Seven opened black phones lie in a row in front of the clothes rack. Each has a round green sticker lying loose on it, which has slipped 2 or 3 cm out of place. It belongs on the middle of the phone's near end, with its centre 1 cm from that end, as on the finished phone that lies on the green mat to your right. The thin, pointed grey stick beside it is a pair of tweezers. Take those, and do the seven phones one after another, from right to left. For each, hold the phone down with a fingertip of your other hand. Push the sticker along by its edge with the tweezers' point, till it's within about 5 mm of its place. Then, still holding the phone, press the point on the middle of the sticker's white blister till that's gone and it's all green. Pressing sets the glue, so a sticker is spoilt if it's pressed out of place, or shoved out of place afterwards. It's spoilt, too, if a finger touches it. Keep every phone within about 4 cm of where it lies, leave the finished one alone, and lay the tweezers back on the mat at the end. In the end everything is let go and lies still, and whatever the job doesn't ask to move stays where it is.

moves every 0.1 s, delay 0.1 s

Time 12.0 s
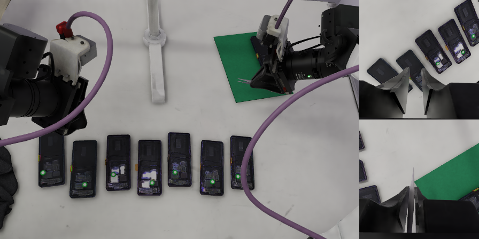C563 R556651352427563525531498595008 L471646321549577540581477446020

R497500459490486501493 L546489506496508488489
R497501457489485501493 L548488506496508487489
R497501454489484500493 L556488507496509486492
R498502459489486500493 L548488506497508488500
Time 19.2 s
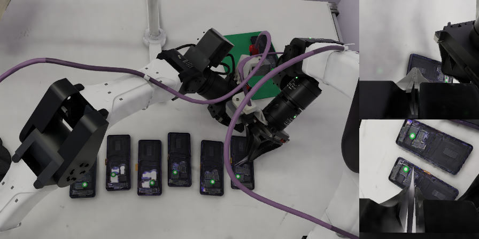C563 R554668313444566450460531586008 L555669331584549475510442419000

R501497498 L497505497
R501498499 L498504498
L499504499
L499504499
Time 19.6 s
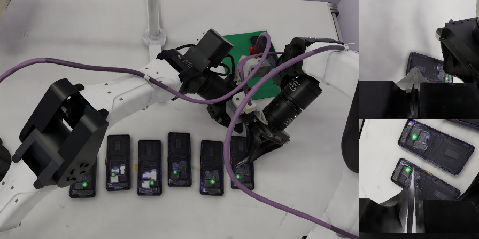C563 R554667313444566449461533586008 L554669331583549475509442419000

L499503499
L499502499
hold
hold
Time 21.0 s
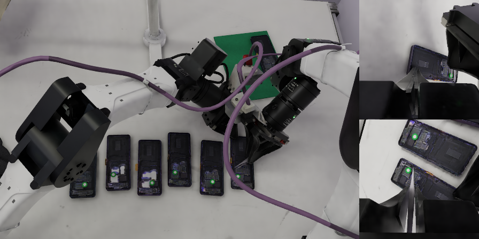C563 R555668312444564448461535585008 L552674329583549473509441420000

R501510497495499500493 L501502495499499503500
R501509497496500500493 L500505495498499504500
R501506497 L500507495498499504500
R501504498 L500508494498499504500
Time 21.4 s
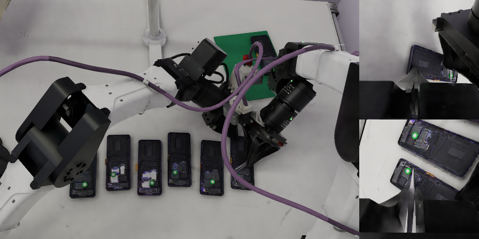C563 R555671312444562445461539583008 L552674329583549473509441420000

R500503498 L500508494498499504500
R500503498 L500508494498499504500
R500503498 L500508494498499504500
R500503498 L500508494498499504500
R500503498 L500508495498499504500
R500502498 L500508495498499504500
R500502498 L499508496498499504500
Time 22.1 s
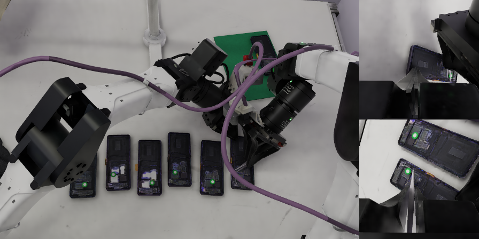C563 R555671311444562445461540583008 L553674329583549473509440420000

R500502498 L499507497499499504500
R500502498 L499507498499499503500
R500502499 L499506498
R500502498 L499506498
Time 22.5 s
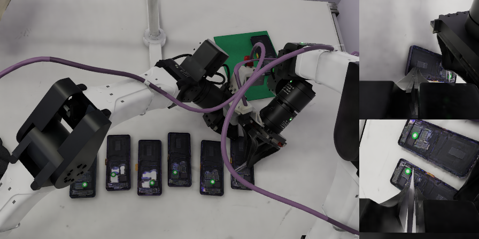C563 R555671311444562444461540583008 L553674328583549474510440421000

R500502499 L499506498
R501502499 L499506498
R501501500 L499506498
L499505498
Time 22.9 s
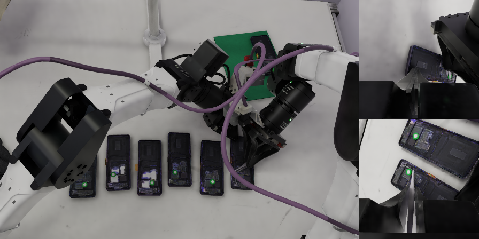C563 R554671311444561444461540583008 L553674328583550474511440421000

L499505498
L499505498
L499505498
L499505498
R502500501500501499493 L499505498
R503500501500502499493 L499505498
R504500500499503499493 L499505498
R505500498498503499493 L499505498
R506500497497504498493 L499505498
R507500496496505498493 L499505498
R507500496496505497493 L499505498
R507500496495505497493 L499505498
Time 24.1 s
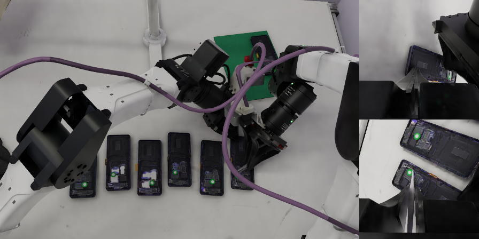C563 R555671310443560444463541583008 L553674328583550474511440421000

R506500497496504496493 L499505498
R506499497496503496493 L499505498
R506499497497503497493 L499505498
R506499497497502497493 L499505498
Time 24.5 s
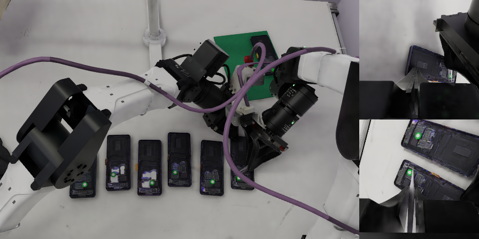C563 R555672310442559444465543583008 L553674328583550474511440421000

R506499498497502497493 L499505498
R505499499498502497493 L499505498
R505499499498502497493 L499505498
R505499499498502497493 L499505498
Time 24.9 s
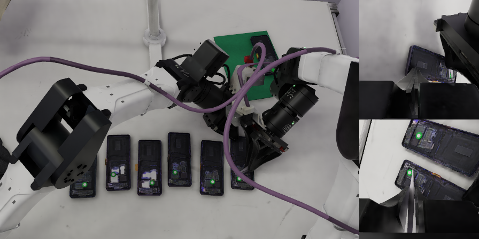C563 R555672309442559444465544583008 L553674328583550474511440421000

R505499499498501497493 L499505498
R504499500 L499505498
R502499500 L499505498
L499505498
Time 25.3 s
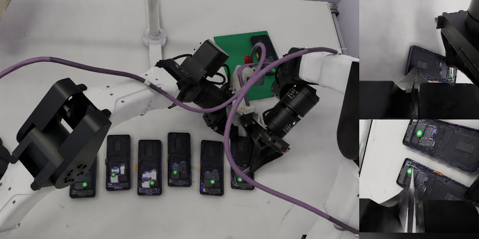C563 R556672309442559444467546582008 L553674328583550474511440421000

L499505498
L499505498
L499505498
R501500499499501500493 L499503499
R503500496498502500493 L499501500500500500500
R504501495498502500493
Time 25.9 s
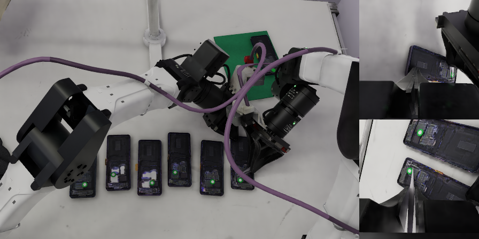C563 R557672309442559444468547582008 L553674328583550474511440421000

R504501494497503500493 L499502501
R503501493497503500493 L499502501
R502501493497502500493 L499502501
R500501494 L499502501
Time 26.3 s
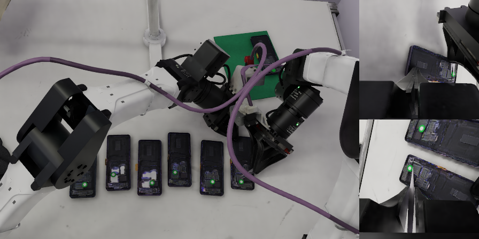C563 R558672308442559444470549582008 L553674328583550474511440421000

R499501495 L499502501
R499501495 L499502501
R499501496
R498501496 L499502501
R498500498 L499502500
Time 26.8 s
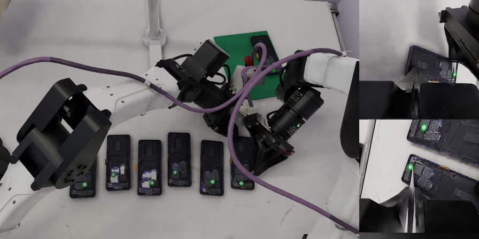C563 R559672307442558443471550581008 L553674328583550474511440421000

L499502500
L499502500
L499502500
L499502500
L499502500
L499502500
L499502500
R499500504505497503493 L499502500
R499499507509494506493 L499502500
R499499507509494506493 L499502500
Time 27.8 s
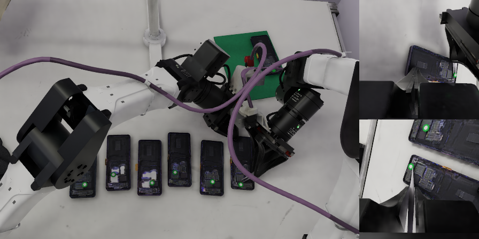C563 R559672306442557443470551581008 L553674328583550474511440421000

R499494509511495505493 L499502500
R500489511512496503493 L499502500
R500489510511497502493 L499502500
R500489509510498502493 L499502500
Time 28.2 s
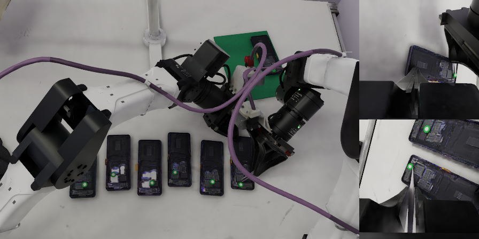C563 R558672307442558443466546582008 L553674328583550474511440421000

R500491507507498502493 L499502500
R500492505505498501493 L499502500
R500493505505498501493 L499502500
R500493504505499501493 L499502500
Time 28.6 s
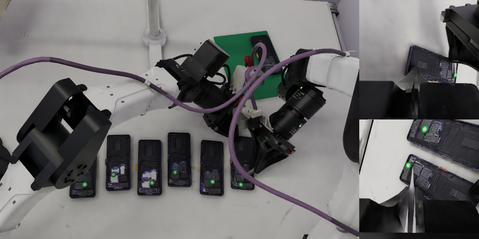C563 R558671308442560445465542583008 L553674328583550474511440421000

R500493504504499501493 L499502500
R500494504503499501493 L499502500
R500497502 L499502500
L499502500
